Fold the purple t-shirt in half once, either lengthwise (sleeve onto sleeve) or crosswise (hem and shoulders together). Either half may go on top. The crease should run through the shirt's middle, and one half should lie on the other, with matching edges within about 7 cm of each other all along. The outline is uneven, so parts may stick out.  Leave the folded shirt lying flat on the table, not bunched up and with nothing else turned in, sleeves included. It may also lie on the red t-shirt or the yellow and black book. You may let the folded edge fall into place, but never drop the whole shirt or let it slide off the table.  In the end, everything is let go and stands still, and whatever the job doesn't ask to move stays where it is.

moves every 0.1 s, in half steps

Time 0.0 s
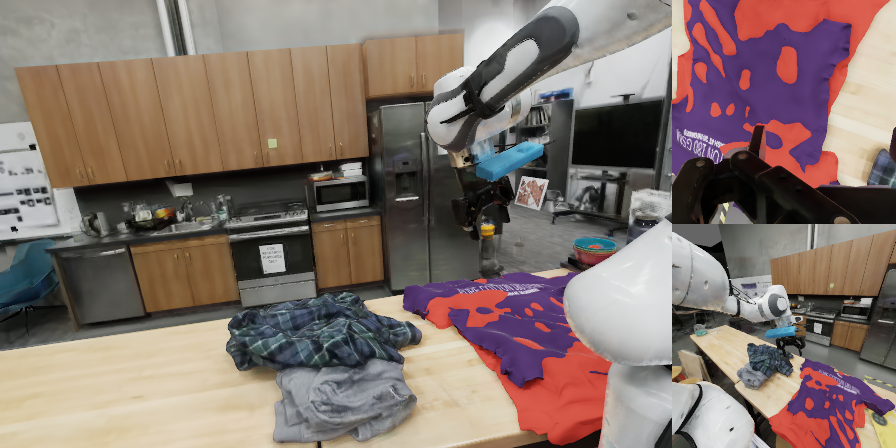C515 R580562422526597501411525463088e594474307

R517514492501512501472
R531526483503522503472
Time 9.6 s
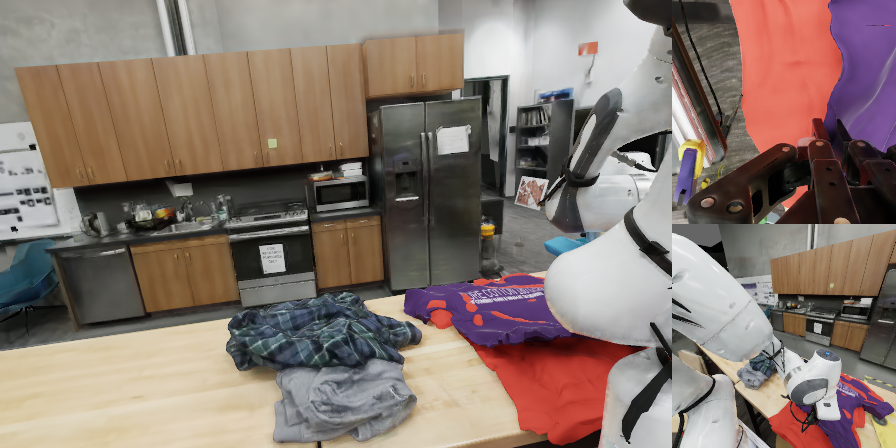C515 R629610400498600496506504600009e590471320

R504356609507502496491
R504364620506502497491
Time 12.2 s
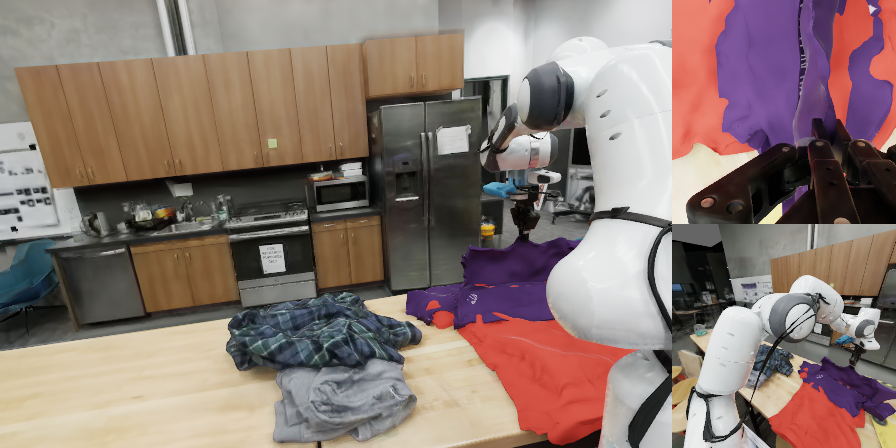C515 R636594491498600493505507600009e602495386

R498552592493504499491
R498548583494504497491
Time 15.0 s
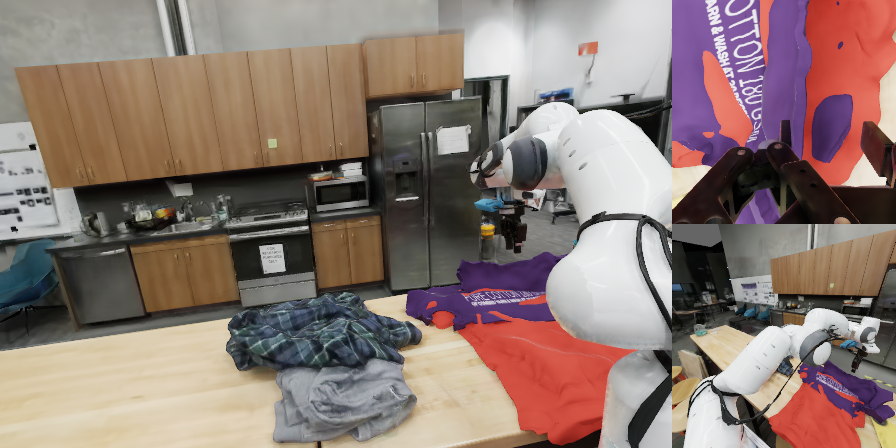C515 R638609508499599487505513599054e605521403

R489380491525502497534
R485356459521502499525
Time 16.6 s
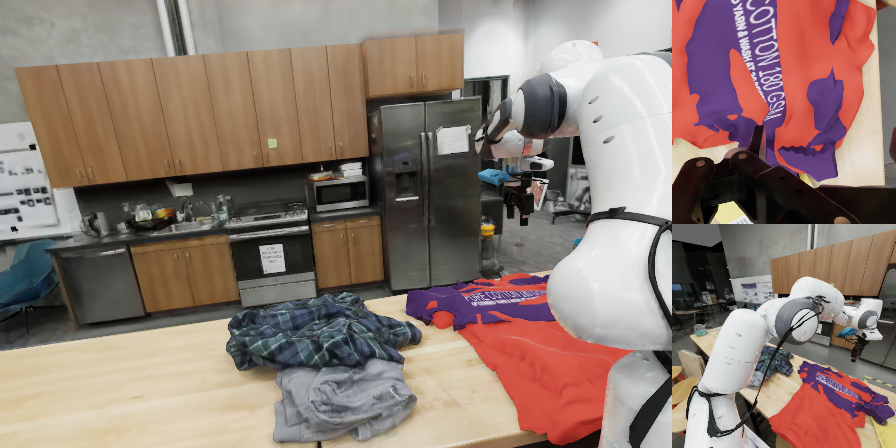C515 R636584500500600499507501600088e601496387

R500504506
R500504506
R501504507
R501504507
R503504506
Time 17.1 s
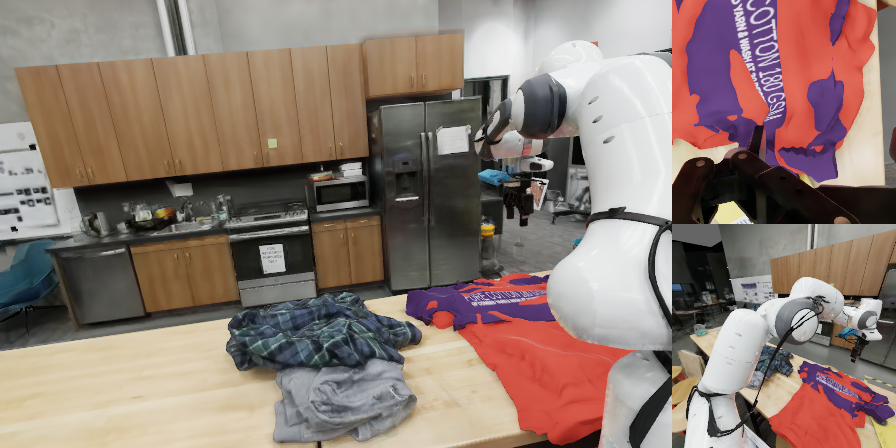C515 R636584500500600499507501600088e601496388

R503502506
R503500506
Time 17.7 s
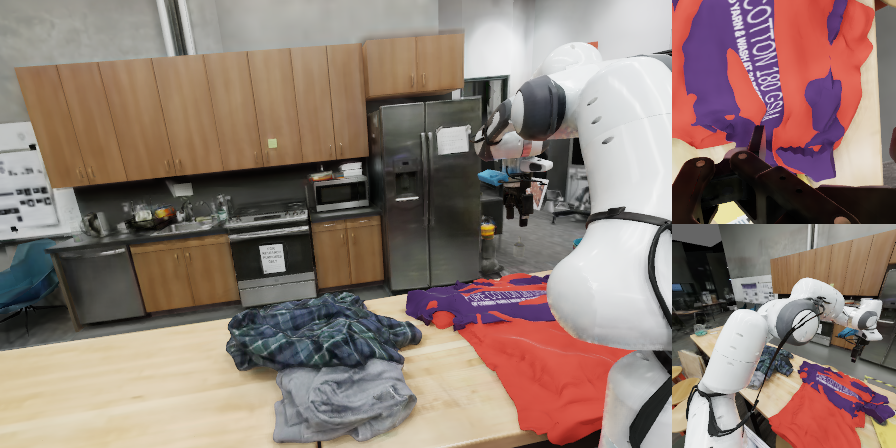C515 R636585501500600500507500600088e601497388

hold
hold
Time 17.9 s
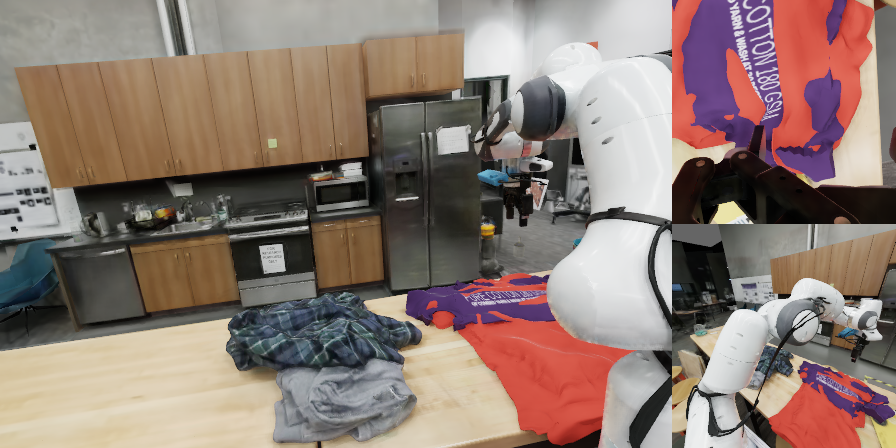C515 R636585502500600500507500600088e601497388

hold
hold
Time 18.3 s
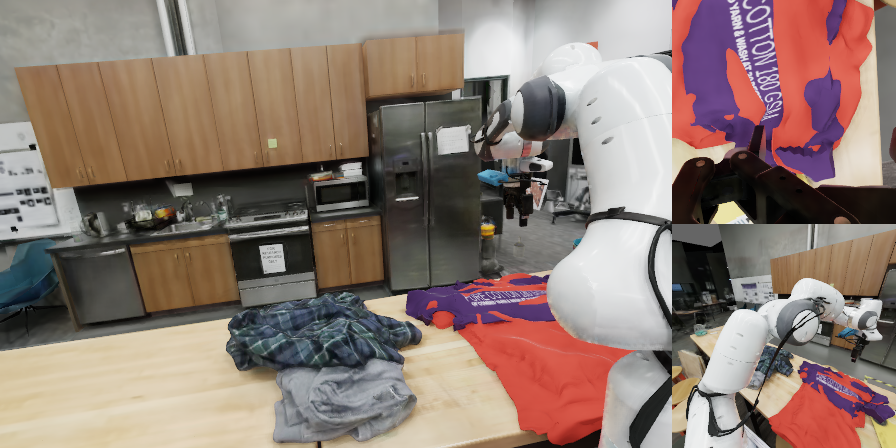C515 R636585502500600500507500600088e601497388

hold
hold
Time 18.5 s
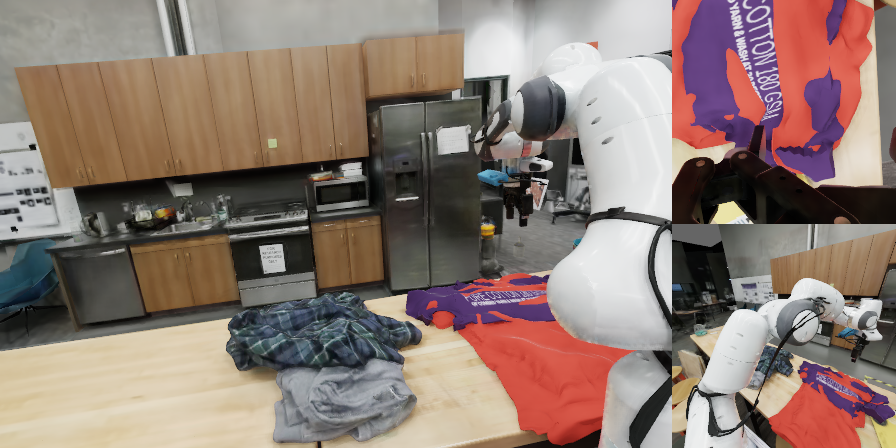C515 R636585502500600500507500600088e601497388

hold
hold
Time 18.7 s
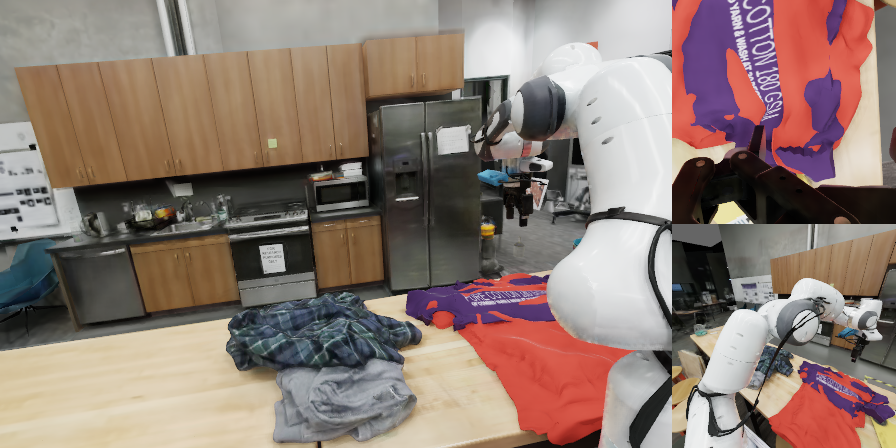C515 R636585501500600500507500600088e601497388

hold
hold
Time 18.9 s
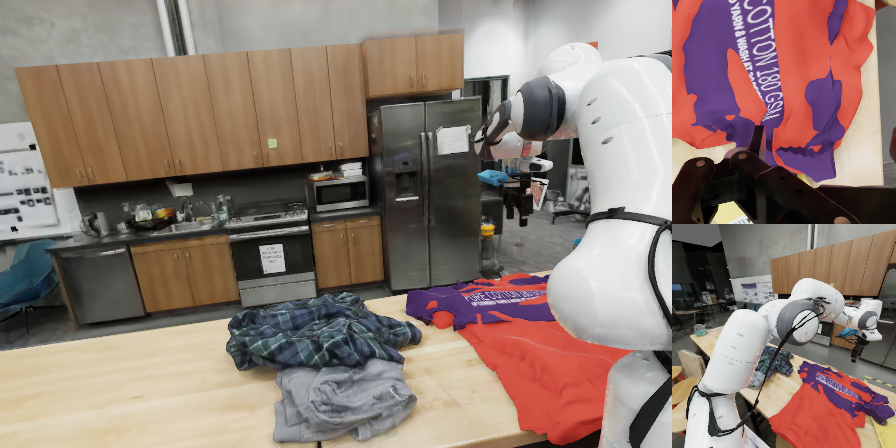C515 R636585501500600499507501600088e601497388

done
